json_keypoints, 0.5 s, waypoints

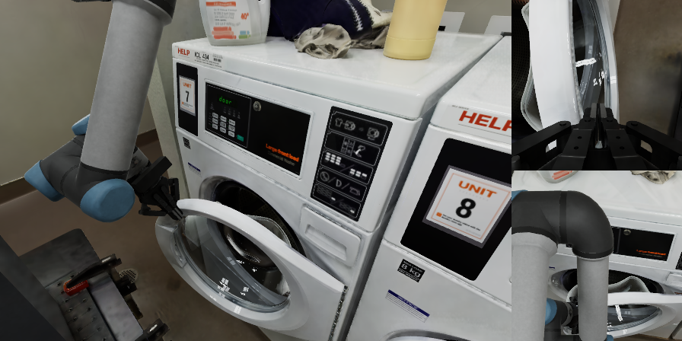R 360 95 -349, 29 -33 -90, -95 -20 -23, 1. Camera 140 -415 140, 59 57 -57, 68 -73 -3
{"arm": {"points": [326.0, 133.7, -241.0, 370.3, 96.8, -346.8, 350.3, 92.5, -351.6]}}

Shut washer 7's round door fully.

{"arm": {"points": [405.7, 154.0, -244.6, 459.9, 115.0, -344.8, 441.1, 111.7, -351.6]}}
